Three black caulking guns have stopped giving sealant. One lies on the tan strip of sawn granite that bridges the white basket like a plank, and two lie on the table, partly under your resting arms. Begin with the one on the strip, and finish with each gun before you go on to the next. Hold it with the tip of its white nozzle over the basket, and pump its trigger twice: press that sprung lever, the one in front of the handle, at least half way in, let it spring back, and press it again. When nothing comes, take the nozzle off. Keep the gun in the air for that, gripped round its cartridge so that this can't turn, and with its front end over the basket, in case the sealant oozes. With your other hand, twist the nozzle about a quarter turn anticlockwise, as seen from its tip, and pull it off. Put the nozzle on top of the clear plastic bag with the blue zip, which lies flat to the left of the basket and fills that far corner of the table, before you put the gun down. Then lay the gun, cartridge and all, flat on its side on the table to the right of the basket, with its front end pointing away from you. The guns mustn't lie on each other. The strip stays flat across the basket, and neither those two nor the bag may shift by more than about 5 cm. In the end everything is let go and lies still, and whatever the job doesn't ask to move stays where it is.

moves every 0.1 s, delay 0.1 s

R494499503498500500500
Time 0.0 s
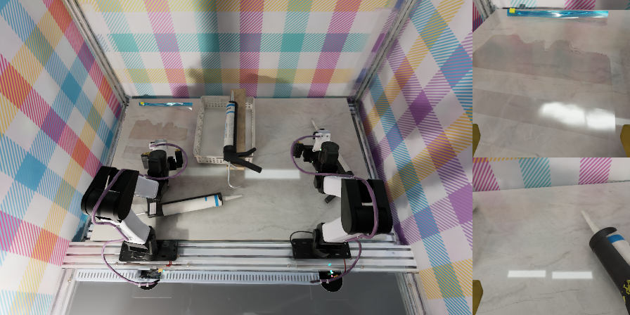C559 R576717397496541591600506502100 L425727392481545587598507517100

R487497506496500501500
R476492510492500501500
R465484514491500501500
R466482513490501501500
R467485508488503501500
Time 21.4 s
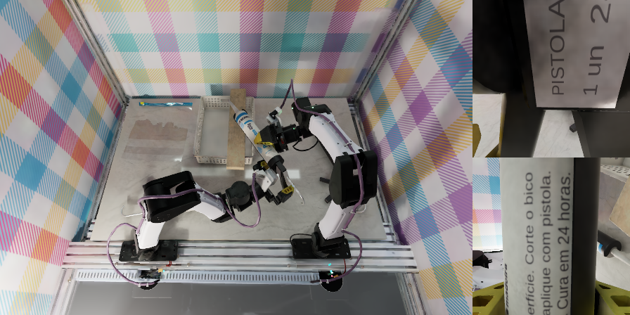C559 R519683371407534483531594517049 L543700353583496556556502417099

R501503504 L497507500494500498500
R501504504 L497504499497498500500
R501504503 L498502498501497503500
R502504504 L498499498505496506500
R502504503 L499496497508495508500
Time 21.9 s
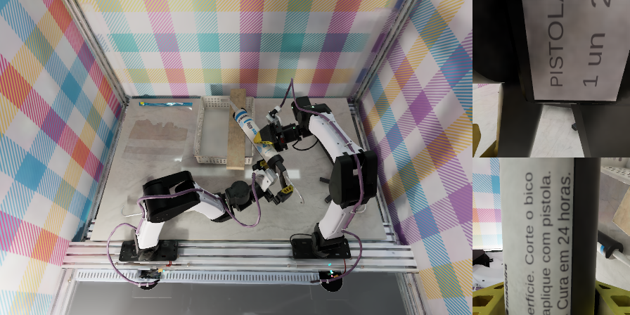C559 R519682371407533483530594519049 L542700353582497557557504418099

R502504502 L500492496510496508500
R502504502 L502489493511497508500
R502504502 L499491490504499502500
R502504501 L496492486496501496500
R501504501 L489494482495501494500
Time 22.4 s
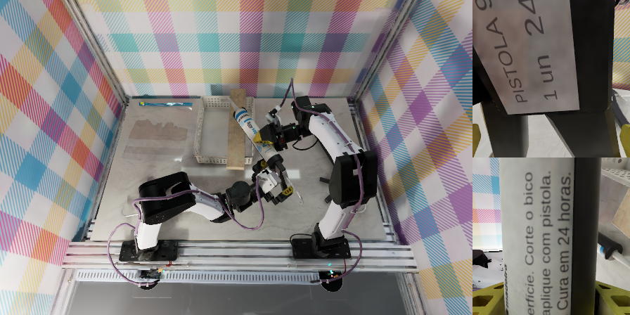C559 R519683371407534484531593519049 L541700352581501559558518420099

R501503501 L485492479495501493500
L478489474497501492500
L473483471498501491500
L480478477499501489500
R500499503503499500490 L483473488501501488500
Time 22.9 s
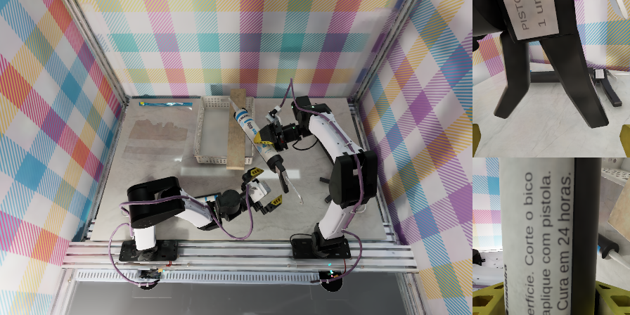C559 R519683371408535484532593518049 L532705345581508558556518419099

R500498506507499499490 L484473497502501488500
R501497513514497498490 L480476510503502491500
R501498519520496496490 L480474520504504493500
R502499523524495495490 L481473527505506494500
R503500524526495493490 L482476523506509497500
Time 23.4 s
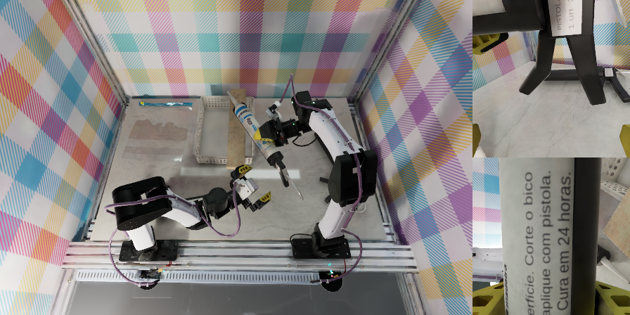C559 R519681376409540487534588534049 L520700351579504561560519422099

R503502524526495493490 L484484517505511500500
R503503525527495492490 L485489514504512502500
R503505526528494492490 L486489514504513503500
R502506527529493492490 L486489514504513503500
R501506529530493492490 L486488514504513503500
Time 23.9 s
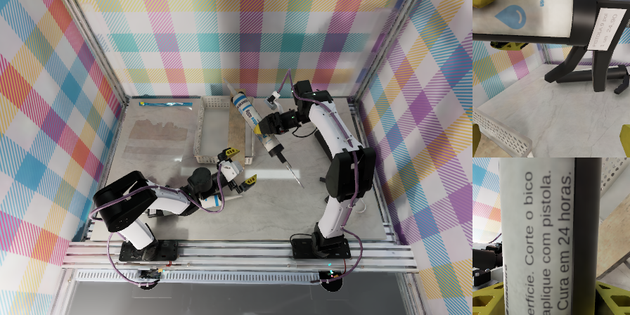C559 R519680383414550495538571559049 L509698364581506559556525421099

R500506530530492492490 L488486514504514503500
R500506531531492492490 L488482515505514503500
R500505534533492492490 L488477517506514502500
R500505535534492492490 L486475518507514502500
R499504538536492492490 L484476519507514502500
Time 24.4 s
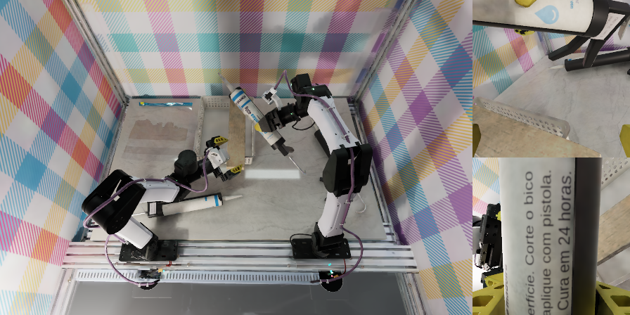C559 R521682391419558502537550578049 L498697375583512554548531418099

R499502540537491492490 L482477519507513503500
R500501542538491492490 L481478518507514503500
R499499535531493494490 L492481508506512501500
R500498536531493494490 L490482508505512501500
R501497538532493494490 L486485511505512502500
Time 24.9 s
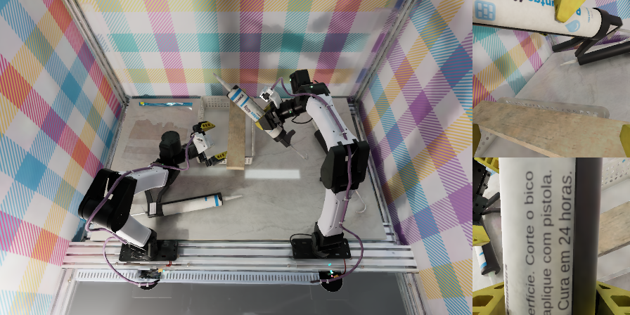C559 R522684398422562510532525591049 L487694384586514549541538417099

R501496536529494495490 L490484511504511501500
R503497539532494495490 L485486515504510502461
R504497542534493494490 L484492514503511503461
R503496538530495495490 L490496510501511502479
R505497542532495494490 L485496513501510502500
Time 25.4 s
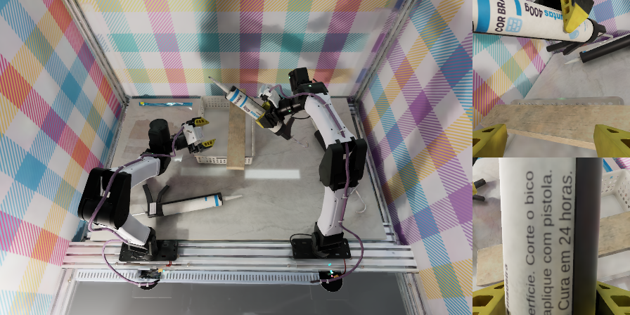C559 R522686404424563516523504597049 L476688392587514547536546419061

R506497546535495493490 L485496514502511502500
R507498551539493491490 L481493519503511502500
R506499554541493491490 L477493521503510502500
R504501555542492490490 L482494519503511502500
R502500556543492490490 L486494518502512502500
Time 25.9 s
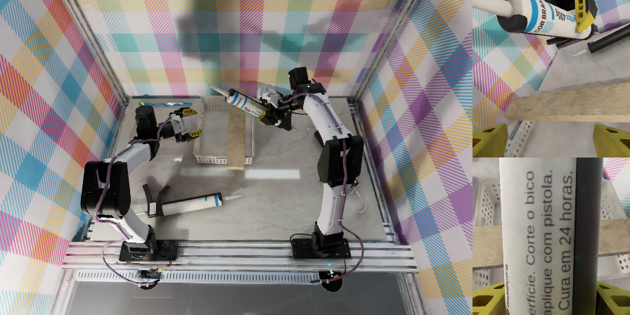C559 R523691413426563524514479597049 L466685401589516543529552420060

R500501555542492489490 L490495517502512502500
R499501553540493490490 L493496515501512501500
R499498547536495491490 L497499510500510500500
R497495543534496492490 L500500507499509500500
R497492539532497493490 L502501505499509499500
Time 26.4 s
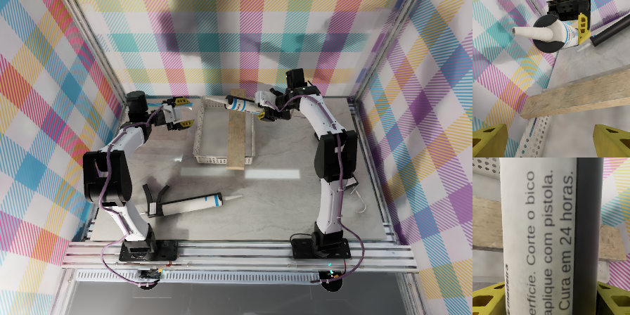C559 R523697422429562533501454589049 L460683408591518538521558421060

R497492537529498494490 L502499506499508499500
R496495534527498495490 L502499505498507498500
R495497532525499495490 L502500505498506498500
R495497529522500496490 L503500504498506498500
R495497528522500495490 L502500504498506498500
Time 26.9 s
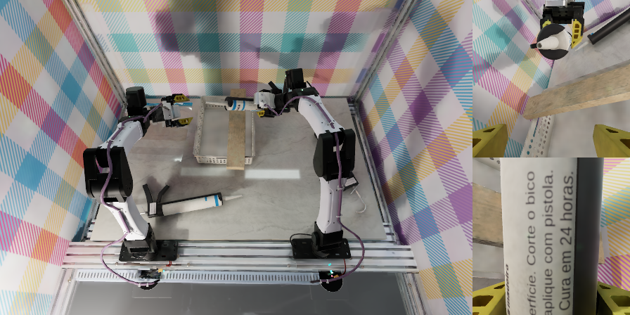C559 R523698427429560538496443582049 L460682410591519536518560422060

R494497528522499495490 L502499505498506498500
R495496527521500496490 L502500504497506497500
R496495525520500496490 L503501503497505497500
R497493523518501497490 L504502501496505496500
R497491522518501497490 L505501500497505496500
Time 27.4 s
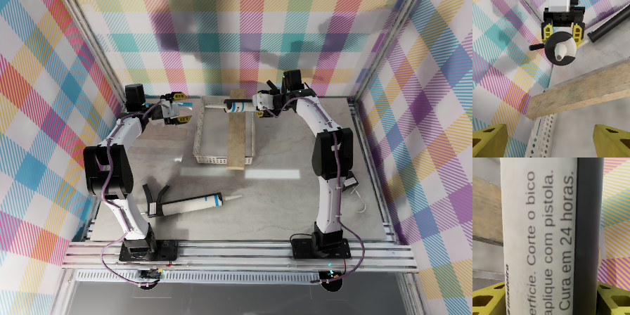C559 R522700428430560539493439579049 L459681411591520535516562423060

R497491522517502498490 L505501500497505496500
R497491522517502498490 L505501501497505497500
R497489521516502499490 L504501501497504497500
R498486519514501500490 L503499500498503498500
R498484518513501501490 L503499498
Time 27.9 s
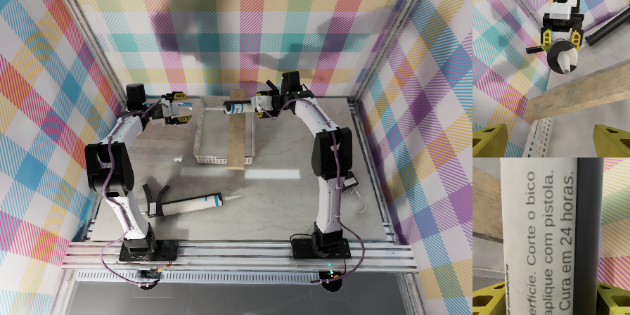C559 R522701430432560543491435576049 L459682412593518531515560421060

R498485515511501501490 L502499499
R498487512509501502490
R498489509507500502490
R498492506505500501490
R499495503
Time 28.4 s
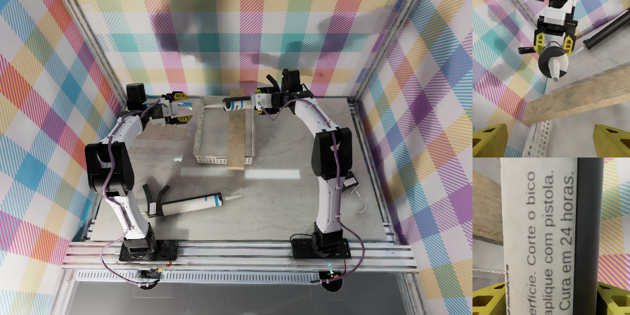C559 R522698434432555548492429570049 L459681412594518530514559421060

R499497501
hold
hold
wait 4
L503496497499497503500
L506491493499495506500
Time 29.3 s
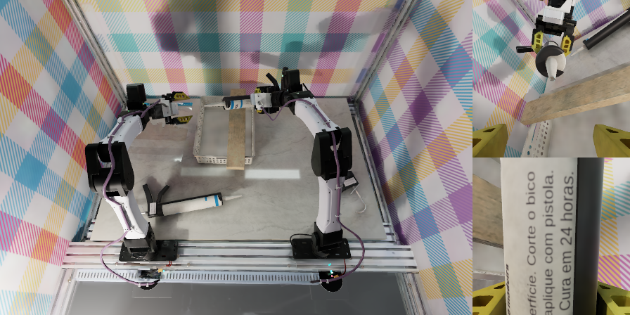C559 R521698434432555549492428569049 L459682412594518530514559420060

L519490494499494508500
L534486495501493510500
L542487501503495508500
L542492508504495506500
L535496516504494504500
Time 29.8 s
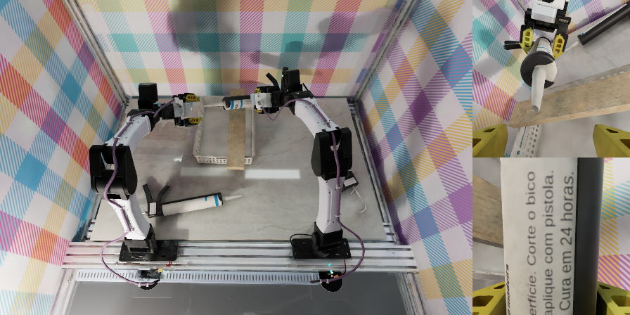C559 R521698434432555549492428569049 L473683410591528531511554417060

L523495518506494502500
L520499520506495501476
L518501518505496501476
L519500517505496501487
L518497514506497501500
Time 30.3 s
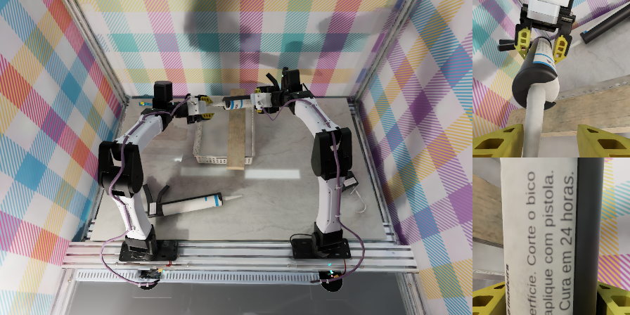C559 R521698434432555549492428569049 L482685414590530533512554417037

L515495513507497500500
L512495512507498500500
L511496511506498500500
L510495511506498500500
L511494510506498500500
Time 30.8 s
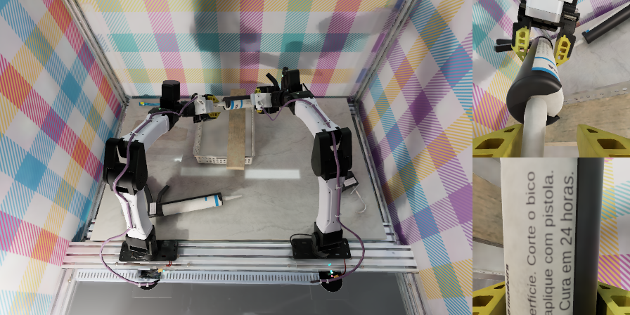C559 R521698434432555549492428569049 L486687416589530533513554417037

L511494510506498500500
L508494508506498500500
L506494507506498500500
L503493506506498500500
L503493506506498500500
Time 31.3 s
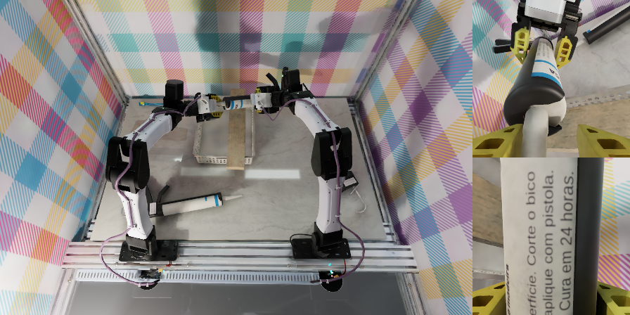C559 R521698434432555549492428569049 L488687417589530533513554417036

L503493506506498500500
L503493506506498500500
L503494505506498500500
L502496504504499500500
L500498502
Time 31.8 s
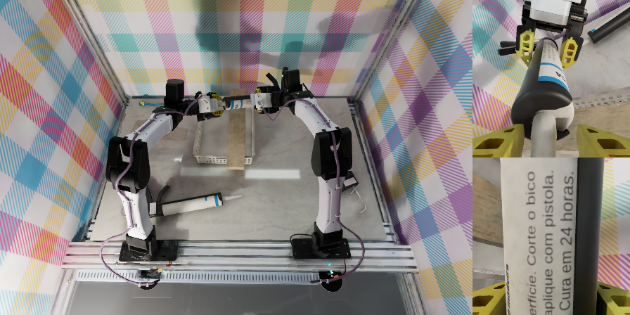C559 R521698434432555549492428569049 L489686418589529536514558419036

hold
hold
hold
hold
L500501499500500500464
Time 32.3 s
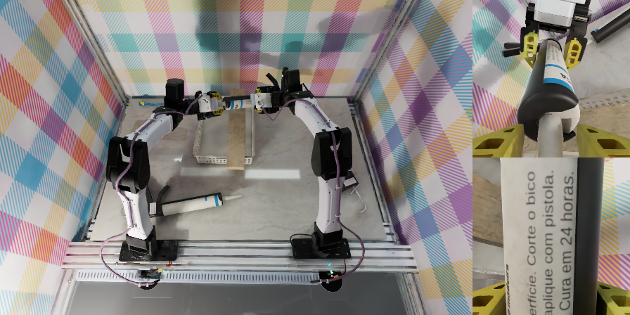C559 R521698434432555549492428569049 L489685419589528537514559421036

L500501499500500500464
L500501499500500500484
L500501499500500500485
L500501499500500500485
L500501499480494492490
L500501499460489484490
L500501499444484477490
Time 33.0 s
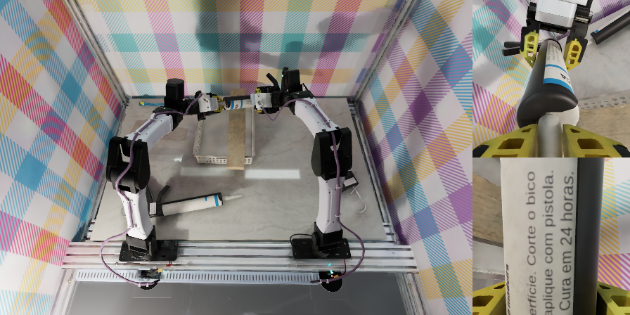C559 R521698434432555549492428569049 L489685419589528537519549415016

L500501499434481473490
L500501500429479471490
L499501500428479471490
L499501500427479470490
L499501500427479470490
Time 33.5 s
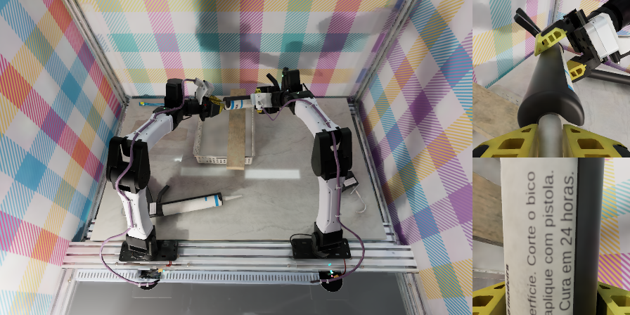C559 R522698434432555549492428569049 L489685419589528536544466417016

L499501500427479470490
L499501500428479471490
R499499499 L499501499448485479490
R498499499 L499500499467491487490
R497498499 L498500498483496493490
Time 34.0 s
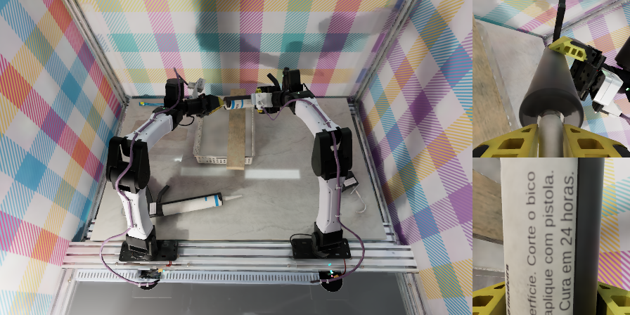C559 R522698434433555550492428569049 L488686419589528536538411474016

R498499499 L497500498491498496490
R498499499 L494500497495499498490
R498498499 L492499496
R498498499 L486497493
R498499499 L483495490
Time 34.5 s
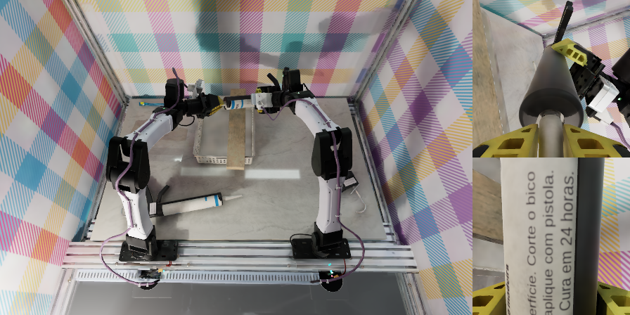C559 R522698434433555549491428569049 L488686419589527535536408481016

R498498499 L478493489
L477491489
R503498502 L477491490
R504499502 L478491491
R504499502 L480491491
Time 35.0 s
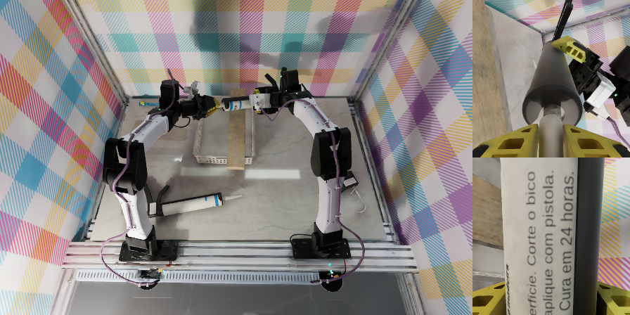C559 R520698433432555548490428569049 L484686418590527535534408483016

R505499503 L487489490
R505500504 L489485488503502500490
R505500504 L489483487503502500490
R505500504 L488483487503502500490
R505500504 L490484487503503500490
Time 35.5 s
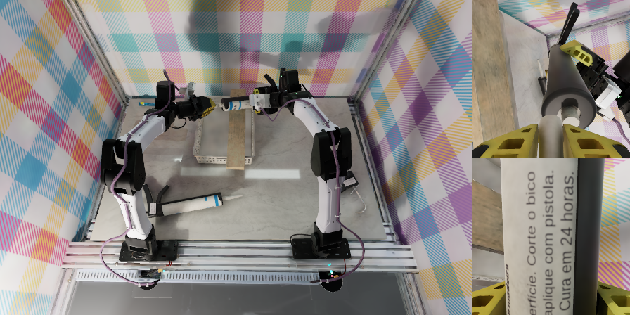C559 R519698433430554547491428569049 L480687418589529536536408485016

R504500504 L492485488503503500490
R504500503 L494487488502503500490
R502500503 L495486489502503500490
R502500502 L494486489503503499490
L495485490503503499490
